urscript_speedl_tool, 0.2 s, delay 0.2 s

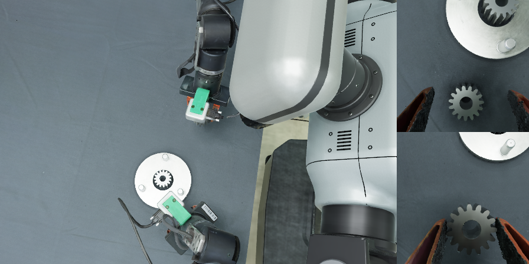R 10 890 334, -12 91 -40, -95 0 30, 42. L -33 928 88, -29 91 30, 71 0 70, 66. Camera 991, 0 95 31, 100 0 0

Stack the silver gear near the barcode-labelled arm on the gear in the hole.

speedl(in_tool([0.000, 0.000, 0.000, 0.00, 0.00, 0.00]), a=5) # right
rq_move(172) # right
speedl(in_tool([-0.021, -0.007, -0.002, 0.00, 0.00, 0.00]), a=5) # left
rq_move(69) # left
